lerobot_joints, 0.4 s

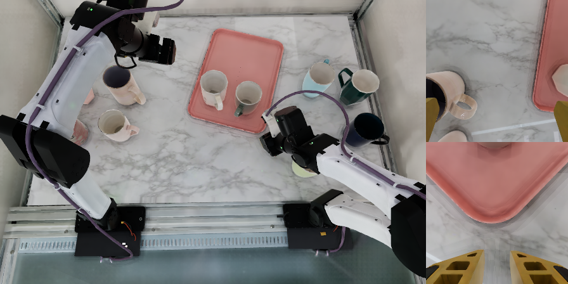R joints 30 70 27 -16 0 0, 239 -176 31, 45 24 -86, 47 -88 0, 20. L joints -19 106 107 -65 -5 -8, 419 167 219, 43 -8 -90, -18 -98 0, 92. Camera -34 7 810, 32 -1 -95, -2 -100 0
{"right_j1.pos": 29.7, "right_j2.pos": 69.6, "right_j3.pos": 26.6, "right_j4.pos": -16.0, "right_j5.pos": -0.1, "right_j6.pos": -0.2, "right_grip.pos": 22, "left_j1.pos": -19.2, "left_j2.pos": 106.0, "left_j3.pos": 107.2, "left_j4.pos": -65.4, "left_j5.pos": -4.8, "left_j6.pos": -8.3, "left_grip.pos": 99}

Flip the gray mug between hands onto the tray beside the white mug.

{"right_j1.pos": 30.6, "right_j2.pos": 74.6, "right_j3.pos": 25.0, "right_j4.pos": -7.0, "right_j5.pos": 0.5, "right_j6.pos": 0.8, "right_grip.pos": 22, "left_j1.pos": -19.2, "left_j2.pos": 106.0, "left_j3.pos": 107.2, "left_j4.pos": -65.4, "left_j5.pos": -4.8, "left_j6.pos": -8.3, "left_grip.pos": 100}
